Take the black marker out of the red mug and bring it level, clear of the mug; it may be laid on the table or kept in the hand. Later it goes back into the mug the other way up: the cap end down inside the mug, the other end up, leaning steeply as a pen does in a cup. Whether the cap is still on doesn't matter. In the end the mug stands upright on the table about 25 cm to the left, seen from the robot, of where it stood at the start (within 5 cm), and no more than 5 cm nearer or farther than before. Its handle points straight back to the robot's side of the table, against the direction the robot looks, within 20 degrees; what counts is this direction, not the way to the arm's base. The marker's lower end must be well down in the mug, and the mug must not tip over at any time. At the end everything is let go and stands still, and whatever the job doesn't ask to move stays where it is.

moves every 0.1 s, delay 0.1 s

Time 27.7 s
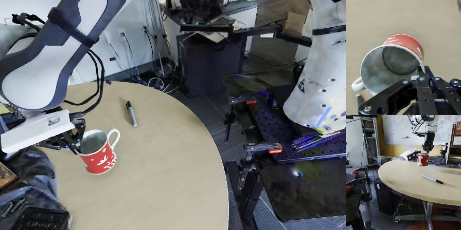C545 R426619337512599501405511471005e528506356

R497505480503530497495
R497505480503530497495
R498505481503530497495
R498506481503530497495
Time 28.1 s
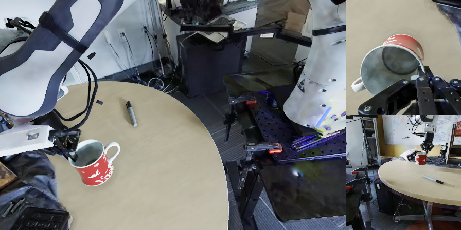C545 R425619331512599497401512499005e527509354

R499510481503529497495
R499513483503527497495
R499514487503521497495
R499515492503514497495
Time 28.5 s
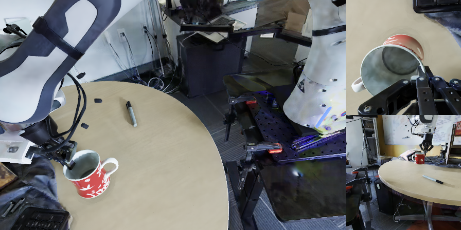C545 R425620325512599493405513527005e527511352

R499516496503509498495
R499516497503507498495
R498516498503506499495
R498514497502505499495
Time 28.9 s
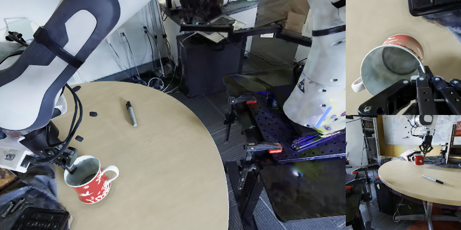C545 R425623324513599493407514533005e526513351

R497512497502504499495
R498511497502503499495
R497510497502503499495
R498509497502503500495
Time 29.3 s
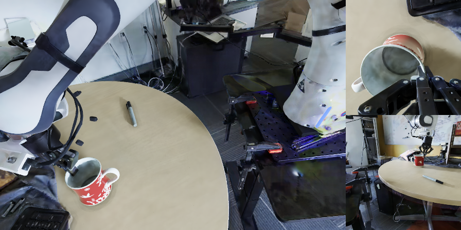C545 R425625324513599493407515534005e526514351

R498508498502503500495
R498508498503503500495
R499507498503503499495
R500507498503503499495
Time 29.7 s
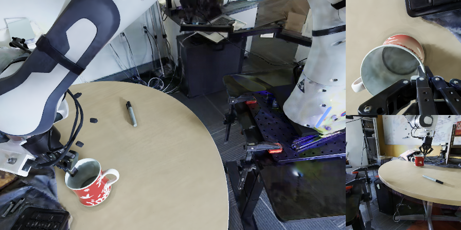C545 R425625324512599493407514535005e526514350

R500506498502502499525
R500505498501501499525
R500502500501501499524
R501502502500500499514
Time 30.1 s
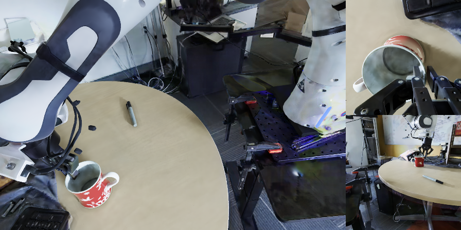C545 R424626323512599494408513537020e525516349

R502503502500500499505
R502503502
R502503501
hold
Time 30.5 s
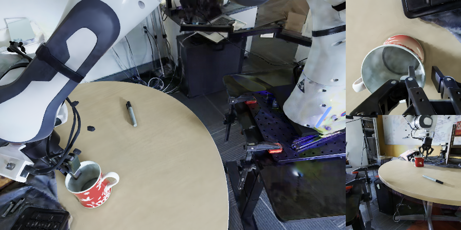C545 R424627323513599495408514537030e525516349

hold
hold
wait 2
R498484501500499500500
R497469501500498500500
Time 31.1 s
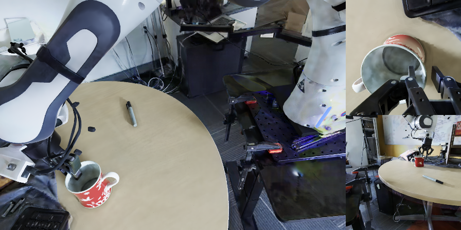C545 R424627323513599495408514537030e525516349

R502459514502494500500
R508453527504490500500
R517464540506486501505
R526478547507485501505
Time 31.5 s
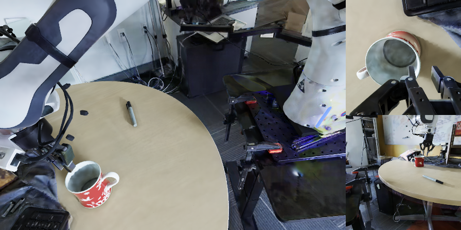C545 R423618326512599496406513533030e526513350

R535491550507484500500
R531497538505488501500
R531498537505488502500
R531497539506486503500
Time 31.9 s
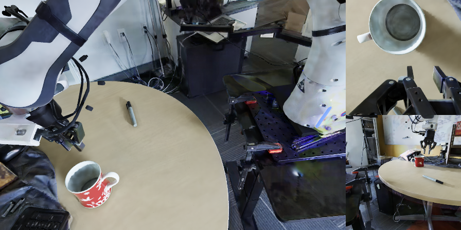C545 R428615338513599503403512522035e530505352

R534496544506485503500
R529495535505488503500
R531494535504487503507
R531494537505486503507
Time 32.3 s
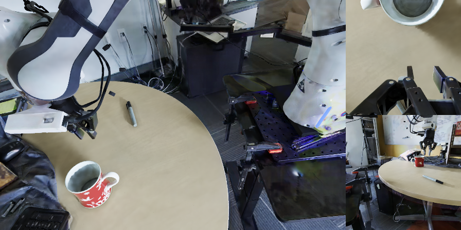C545 R433615349511599509401510513036e534498354

R534495543505484504505
R529495533504487503500
R531497534504486503500
R531498535504485504500
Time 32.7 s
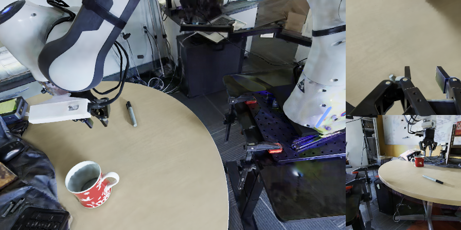C545 R438616359508599514400508502042e538492356

R533501540505483505500
R529500531504486504500
R529504530503485504508
R528506527503485504508
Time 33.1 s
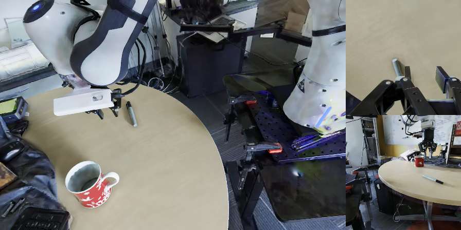C545 R444617370504598519401505491042e541488359

R527508527503484504506
R526508525503486504500
R521504516502488503500
R518503512502490503500
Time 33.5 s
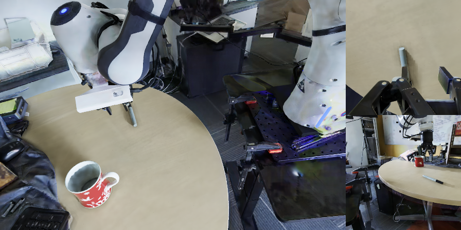C545 R448621379499598522402504481050e543486360

R516502508501490503500
R514502507501490503500
R514501506501491503500
R513500506501492502500
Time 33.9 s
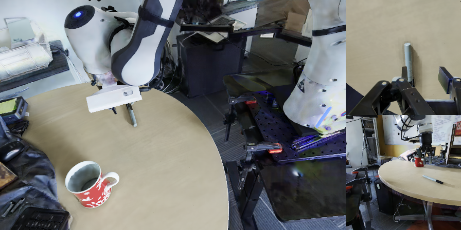C545 R451624382496597523403502475050e543486361

R513500505501492502500
R512500505501492502500
R512501505501492503500
R511499503500493502500
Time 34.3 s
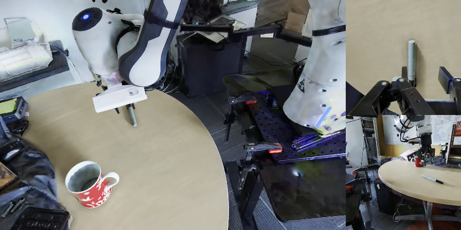C545 R452626384495597525404502472050e543486361

R510498500500494502500
R508496498500495502500
R507495497500495502500
R507495497500495501500
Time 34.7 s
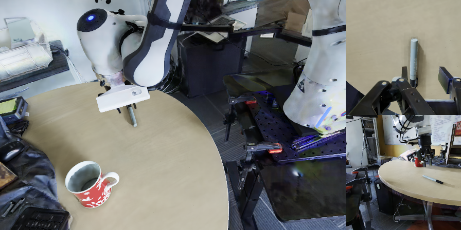C545 R452626385494597525404502471050e543486362

R508495497500496501500
R508496497500496501500
R507496498
R504497498
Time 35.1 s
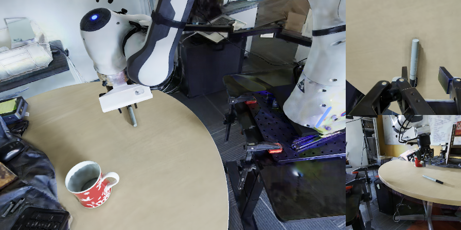C545 R454626385492597525405501468050e544485362

R502498499
hold
hold
R498502500
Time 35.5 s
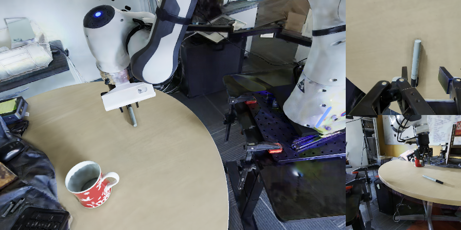C545 R455625385492597525406500466050e546483362

R498502500
R498502500
R498502500
R498502500
R498502500
R498502500
R498502500
R498502500
R498502500
R498502500
R498501500
R498500500
R498500500
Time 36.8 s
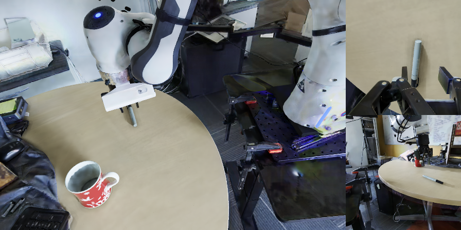C545 R455625385492597525406501466050e545484362

hold
hold
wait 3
R501513499499501500492
R501526499499501500492
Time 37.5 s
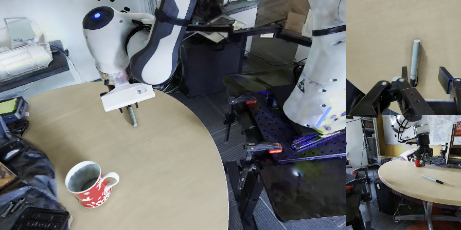C545 R454625385492597525406500466049e545484362

R500539499499501500483
R499548499499502500490
R498544499499502501491
R496537499
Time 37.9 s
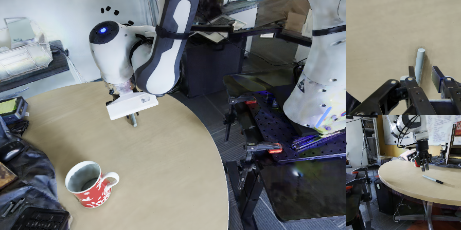C545 R455635385492597525406501465031e540489361

R496524499
R495513499499503501500
R496506499499503501500
R496502499499503501500
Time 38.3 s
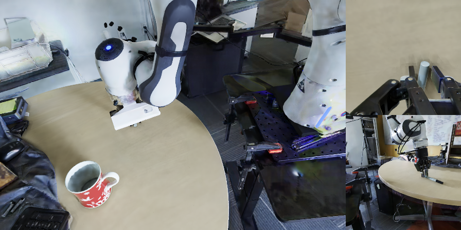C545 R455643385492597525406502465030e536494360

R498501499499503501500
R499501499499503501500
R500501499499503501500
R500501499499503501500
R500500499499503501500
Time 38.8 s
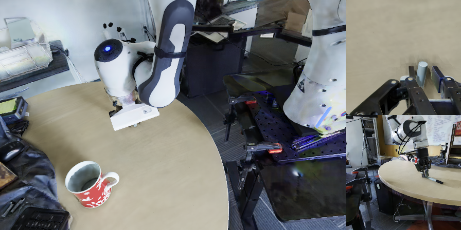C545 R455643385492596525406501465030e535495360

hold
R499500499499501501469
R500501500500501501469
R500501500500500500473
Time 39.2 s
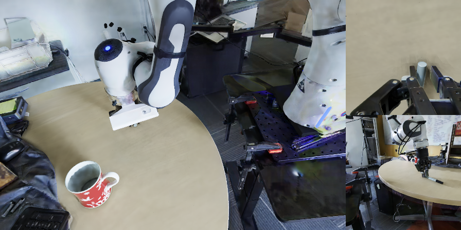C545 R454643384492597524406500467022e535495360

R501501500500500500483
R501501500500500500486
R501500500500500500487
R501488500500500500487
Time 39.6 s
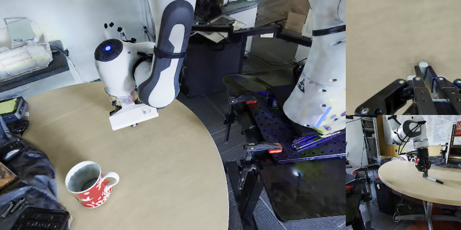C545 R454643384492597524405500468013e535494360

R501475500
R498456493497500498490
R496439487494500497490
R494427477490499495490
R493422471487498494490
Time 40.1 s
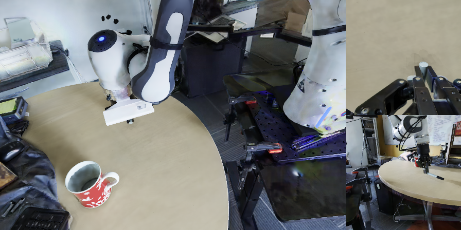C545 R452636382492597522405499469013e538491361

R490428462486497493490
R487436456486497493490
R486453454489497494490
R485467454491497495490
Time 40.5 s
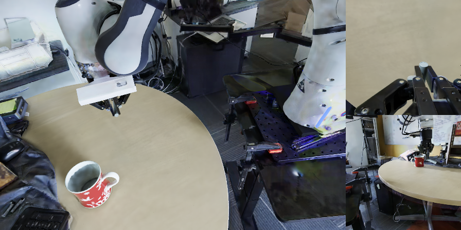C545 R447616370496600508405498470013e546483365

R486477457493497495490
R485483459493497495490
R482486460494498495490
R480489460494498496490
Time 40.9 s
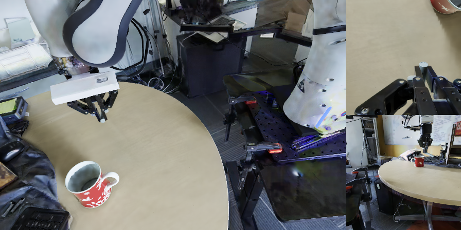C545 R442608356498600500405498469013e546483364

R478490459495498496490
R479491460495498496490
R481492463496498496490
R484492469497499496490
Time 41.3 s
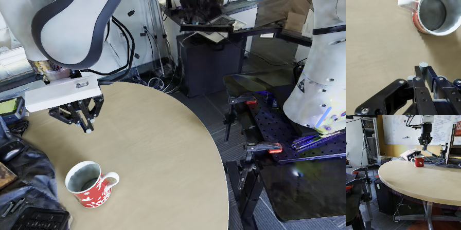C545 R436606344500600493405498468013e542486362

R487493475498499496490
R489494479498500497490
R491494483499500497490
R493495486
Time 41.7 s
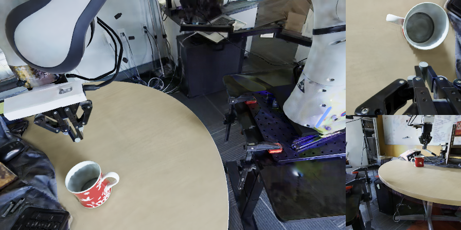C545 R432604337502599490406498467013e539490361

R495495488500500497490
R496495489
R496495489499500497490
R497495490
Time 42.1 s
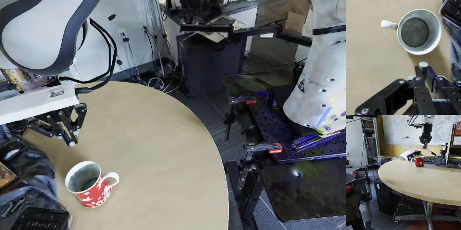C545 R430604333502599489406498467013e538491360

R498495492
R499496494
R500497496
R501497497
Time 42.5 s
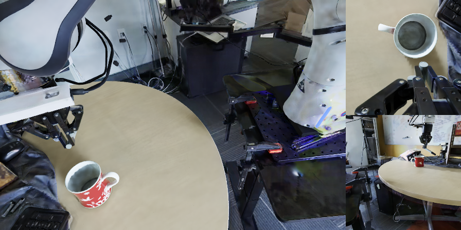C545 R429603331503599488406498467013e537493359

R502497498
R502496498
R502496498
R501496498
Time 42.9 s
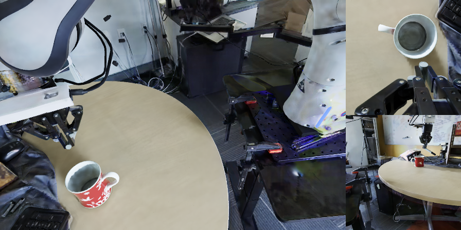C545 R429603331503599488406499467013e537493359

R501498500
hold
R500501502
R500501503
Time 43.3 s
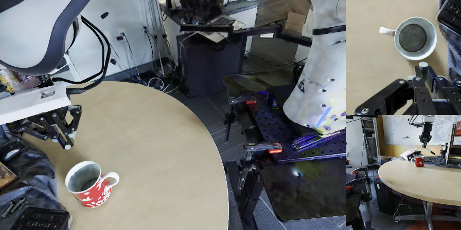C545 R430602330505599488406500467013e537493359

R500501502
hold
hold
hold
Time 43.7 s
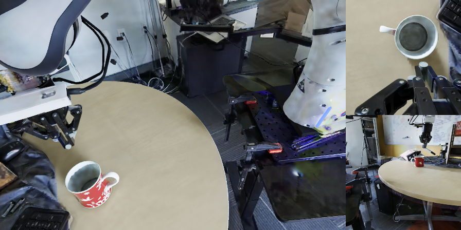C545 R430602331505599489406501467013e537493359

hold
R504496487495500499490
R509493474489500497490
R514490462485500495490
R517487456482499494490
